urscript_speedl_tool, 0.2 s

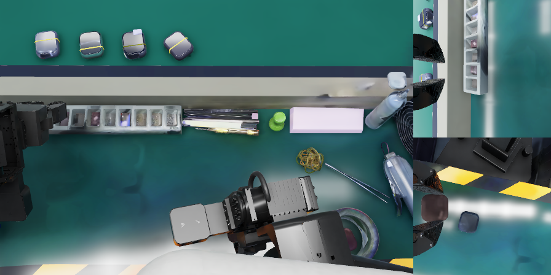R 49 796 82, -15 99 -3, -21 -1 98, 42. L -284 758 297, 0 83 55, -100 0 0, 24. Camera 864, 0 95 30, 100 0 0

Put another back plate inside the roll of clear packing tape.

speedl(in_tool([-0.259, -0.079, -0.075, 0.03, -0.20, -0.41]), a=5) # right
rq_move(168) # right
speedl(in_tool([0.000, 0.000, 0.000, 0.00, 0.00, 0.00]), a=5) # left
rq_move(188) # left
